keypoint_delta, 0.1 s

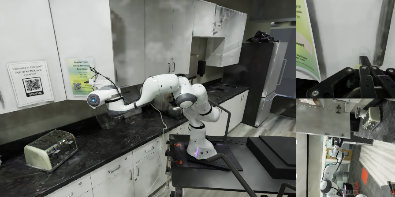R -298 350 1109, -6 19 98, 100 6 5, 0. Camera 883, 0 33 94, 100 0 0

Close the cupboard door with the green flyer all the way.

R503511487496502500496501500
